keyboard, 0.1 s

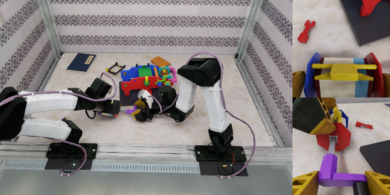R -52 780 742, -93 29 20, 21 -1 98, 53. L -181 757 747, 18 73 66, 97 -3 -23, 87. Camera 820, 0 69 73, 100 0 0

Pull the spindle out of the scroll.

R> d2 x41 L> x1
